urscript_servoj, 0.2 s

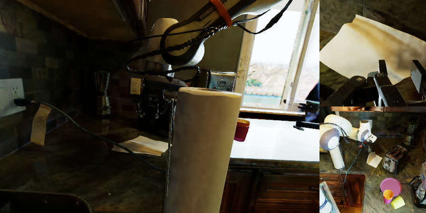R joints 1 17 22 -115 -10 138 48, 585 243 127, 12 5 -99, 32 94 9, 35. Camera 124 558 302, 77 -61 -20, -61 -79 8
servoj([0.0188, 0.2915, 0.3924, -2.0010, -0.1806, 2.4167, 0.8446])
rq_move(155)

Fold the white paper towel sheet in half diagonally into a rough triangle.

servoj([0.0751, 0.4541, 0.3634, -1.7979, -0.2354, 2.3235, 0.9044])
rq_move(154)
